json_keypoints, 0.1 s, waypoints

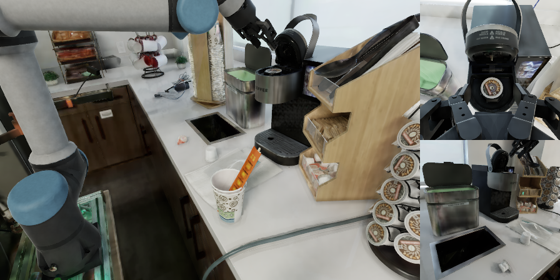R 670 63 381, 70 8 -71, 11 -99 0, 61. Camera 211 -548 497, 33 80 -50, 90 -43 -9
{"arm": {"points": [586.3, 53.2, 466.8, 665.4, 103.5, 381.5, 674.6, 22.8, 381.2]}}

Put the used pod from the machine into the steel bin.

{"arm": {"points": [617.4, 56.4, 450.9, 685.5, 105.6, 356.0, 695.0, 25.0, 355.7]}}
